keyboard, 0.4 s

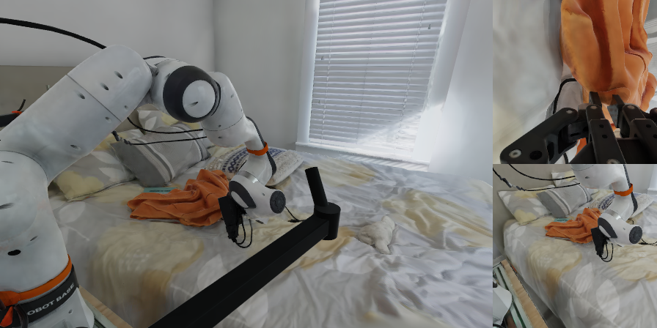R -82 521 958, -52 46 72, -28 -89 37, 15. Camera 585, 0 32 95, 100 0 0

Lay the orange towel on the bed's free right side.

> a3 r66 w5 k4 l4 x15
